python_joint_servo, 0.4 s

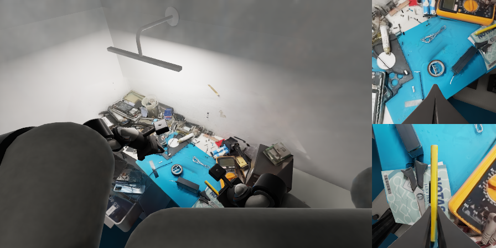R joints 22 49 -33 -146 20 69 12, 299 -68 72, 31 27 -91, 66 -75 1, 7. L joints -10 78 -29 -132 26 25 -37, 422 153 175, 19 -59 -78, -95 -31 0, 0. Torso joints 720. Base. Camera 65 61 680, 70 0 -71, 1 -100 0
right.servo_j([0.376, 0.854, -0.580, -2.554, 0.352, 1.211, 0.201])
right.gripper.move(0.007)
left.servo_j([-0.166, 1.362, -0.511, -2.300, 0.454, 0.444, -0.642])
left.gripper.move(0.000)
torso.move(0.720)
base.move(0.000, 0.000, 0.000)

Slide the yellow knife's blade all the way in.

right.servo_j([0.383, 0.853, -0.580, -2.539, 0.333, 1.181, 0.182])
right.gripper.move(0.000)
left.servo_j([-0.215, 1.362, -0.576, -2.281, 0.451, 0.444, -0.626])
